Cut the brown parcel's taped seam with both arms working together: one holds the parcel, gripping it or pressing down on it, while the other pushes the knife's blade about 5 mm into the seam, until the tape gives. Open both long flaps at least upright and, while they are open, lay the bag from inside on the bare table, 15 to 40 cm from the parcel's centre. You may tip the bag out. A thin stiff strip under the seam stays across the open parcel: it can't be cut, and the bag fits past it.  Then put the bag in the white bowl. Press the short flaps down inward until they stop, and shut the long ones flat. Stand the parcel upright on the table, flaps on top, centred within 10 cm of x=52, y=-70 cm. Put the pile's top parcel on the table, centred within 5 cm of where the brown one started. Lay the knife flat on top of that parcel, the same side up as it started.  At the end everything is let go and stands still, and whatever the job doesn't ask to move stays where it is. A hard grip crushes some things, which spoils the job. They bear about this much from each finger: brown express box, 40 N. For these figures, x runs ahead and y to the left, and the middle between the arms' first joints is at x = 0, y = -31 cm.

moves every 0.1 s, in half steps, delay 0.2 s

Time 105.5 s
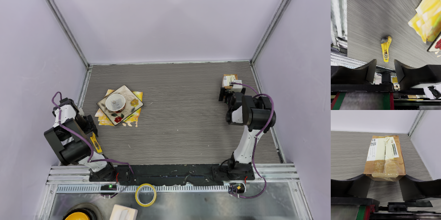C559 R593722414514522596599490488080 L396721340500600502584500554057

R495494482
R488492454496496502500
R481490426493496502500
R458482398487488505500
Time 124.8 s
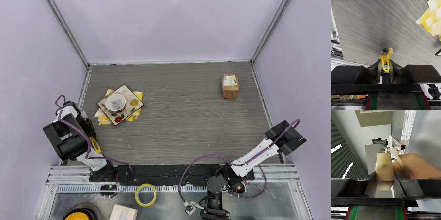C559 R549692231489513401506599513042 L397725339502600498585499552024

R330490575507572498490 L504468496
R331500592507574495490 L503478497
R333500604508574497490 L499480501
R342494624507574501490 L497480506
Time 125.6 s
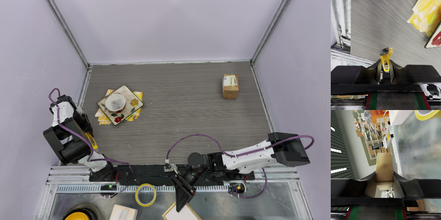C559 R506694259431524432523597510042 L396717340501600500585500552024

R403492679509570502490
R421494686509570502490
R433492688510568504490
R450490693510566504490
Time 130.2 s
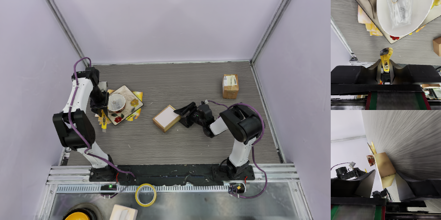C559 R514725376436544563532590469063 L419700366500600503600500506024

R580444519493518502500 L654506563496556502490
R580416546500522506500 L660512544496554502490
R573406556505522507500 L664518532496554502490
R546422548505512507500 L666524512496554502490
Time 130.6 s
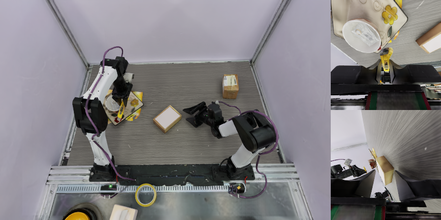C559 R528720377444546569529589464063 L443700381501600503597500477024

R524436536503506506500 L667528499497554503490
R502460513500498506500 L665534478496552504490
R492472500497494506500 L663536465496552504490
R489472498500492506500 L647536459496548504490
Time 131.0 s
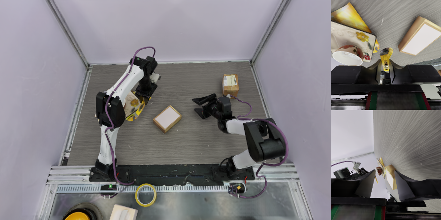C559 R538711386453543577524590464063 L471704384502600502587500451024

R487468499503492506500 L630534457497544503490
R486464501505492507500 L592526468499532501490
R485462502506492508500 L561518478499522501490
R487466502506492505500 L528508490499514501490
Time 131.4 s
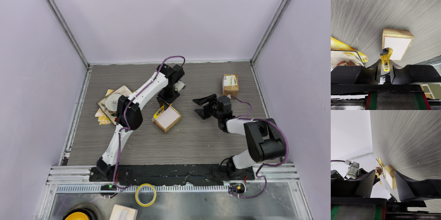C559 R538712385454546576524589461063 L496710379502600502573500432024

R490480499503494506500 L510504495499508501490
R494494497 L502502491497508503490
R498504496 L502502491497506503490
R501506499 L503502494499506501490
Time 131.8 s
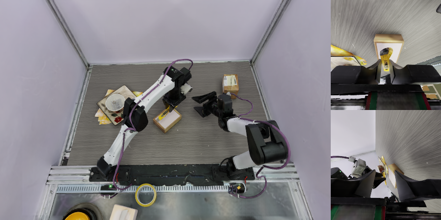C559 R537707386450542576523591465063 L502711378502600502570500428024

R503504500 L504504496499506501490
R501504501 L504506496499506501490
R500504500 L503506497
R500504500 L503504497
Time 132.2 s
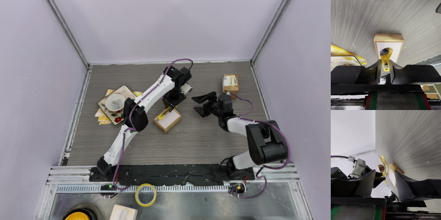C559 R537707386449542575523591465063 L501711377502600501569500428024

R500504500
R500504500
R500504500
R500504500
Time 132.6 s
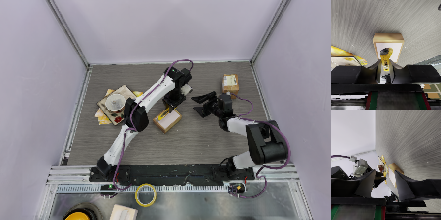C559 R537707386449542575523591465063 L501712377501600500568500426024

R500504500
R500504500
R500504500
hold
R500504500
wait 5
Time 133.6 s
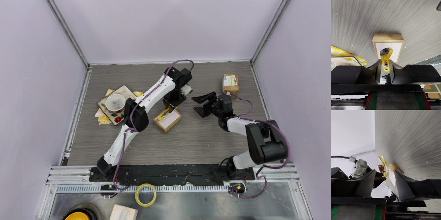C559 R537707386449542575523591464063 L502712377501600500568500426024

L506516500503498497490
L514534502504498496490
L516540501506498497490
L523530505510498493490
L517518505510498493490
L510510504508498494490
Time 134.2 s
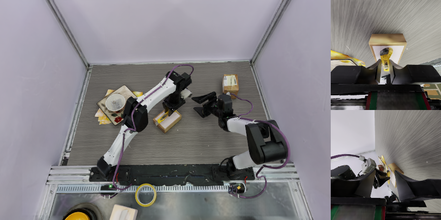C559 R537707386449542575523591464063 L501719375498600497567499426024

L509498508508498494490
L509496508507498495490
L509496508506498497490
L509496508506498497490
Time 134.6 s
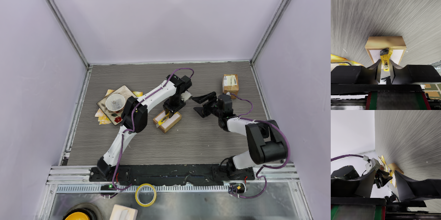C559 R537707386449542575523591464063 L501722374499600498567499426024

L509496508506498497490
L509496508506498497490
L509496508506498497490
L509496508506498497490
L506496508504498496490
L506496508
L505496507
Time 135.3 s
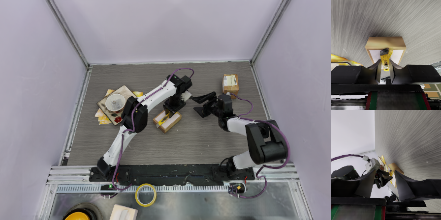C559 R537707386449542575523591464063 L501722374499600499568500426024

hold
hold
L497498497
L497498497
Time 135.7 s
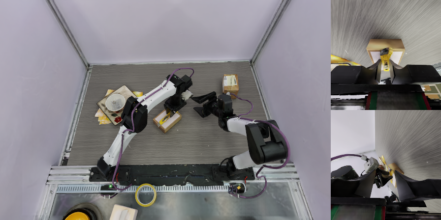C559 R537707386449542575523591465063 L503722375501600501568500427024

L497498494
L497498497
L498498496
L498498496
L498498496
L498498496
L498498496
L498498496
hold
L499498499500500500527
L499500499500500500527
L499500499500500500525
hold
L499504499
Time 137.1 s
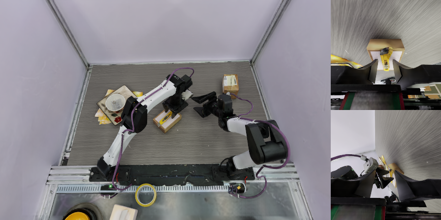C559 R537707386449542575523591465063 L503721375502600501568500427049

L499504499
L497504497
L494504495497500503500
L491502492496500504500
L490488491496500504500
L487476488495500506500
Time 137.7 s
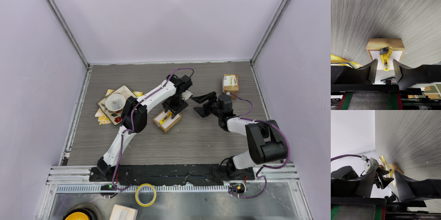C559 R537707386449542575523591465063 L502722375501600501568500427050

L494450495500500500500
L506426505508500494500
L493416490508500494500
L470414470505500494500
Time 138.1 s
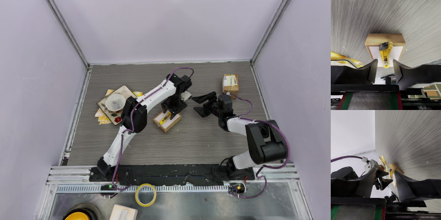C559 R537707386449542575523591465063 L501719373499600498568500427050

L462430462
L465452465
L485482484
L494508495
